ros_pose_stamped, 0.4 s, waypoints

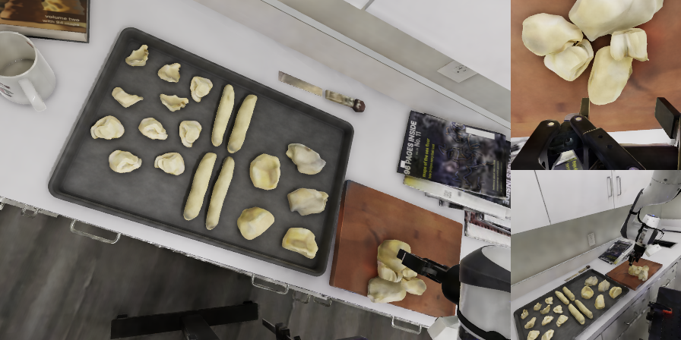R 368 -373 107, 32 -7 -94, 36 93 5, 68. Camera 449 200 724, 19 -32 -93, -7 -95 32
pose: {position: {x: 0.3684, y: -0.3732, z: 0.1071}, orientation: {x: 0.184, y: 0.969, z: -0.006, w: 0.167}}
gripper: {position: 0.0678}

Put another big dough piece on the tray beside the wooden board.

pose: {position: {x: 0.3905, y: -0.3827, z: 0.0418}, orientation: {x: 0.255, y: 0.950, z: -0.008, w: 0.182}}
gripper: {position: 0.0672}
